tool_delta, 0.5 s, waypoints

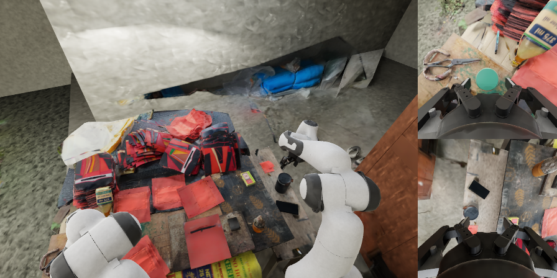R 475 984 804, -8 100 -3, -93 -9 -35, 85. L -608 1102 463, -29 93 24, 65 0 76, 85. Camera 1194, 0 69 73, 100 0 0

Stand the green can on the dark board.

R500500500500500500501 L503499507500500501460
